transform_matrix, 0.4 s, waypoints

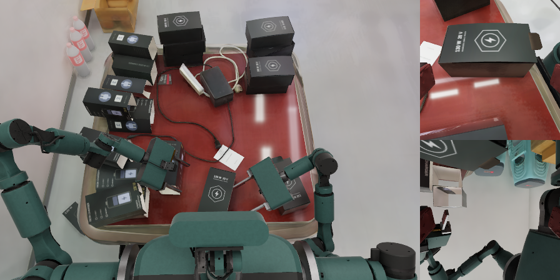R 261 -96 170, -34 84 -41, -92 -38 -1, 86. L 340 108 174, -21 -74 -64, -96 27 0, 86. Camera -38 11 1183, 46 0 -89, -2 -100 -1
right matrix: 0.170 -0.924 -0.342 0.261 -0.377 -0.381 0.844 -0.096 -0.911 -0.014 -0.413 0.170; gripper: 0.086
left matrix: -0.174 -0.963 -0.206 0.340 -0.615 0.270 -0.741 0.108 0.769 -0.002 -0.640 0.174; gripper: 0.086

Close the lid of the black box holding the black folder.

done
